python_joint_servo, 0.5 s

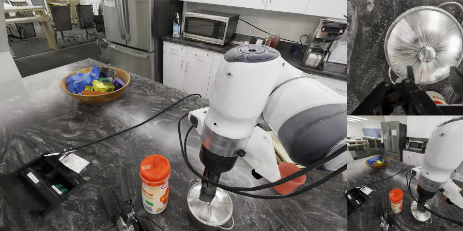R joints 15 1 22 -125 -1 127 23, 433 321 111, 2 0 -100, -23 97 0, 48. Camera 383 597 526, 41 -70 -59, -84 -54 6
arm.servo_j([0.266, 0.011, 0.376, -2.188, -0.025, 2.225, 0.410])
arm.gripper.move(0.048)

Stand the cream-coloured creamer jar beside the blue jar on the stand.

arm.servo_j([0.283, 0.274, 0.365, -1.620, -0.108, 1.886, 0.416])
arm.gripper.move(0.088)
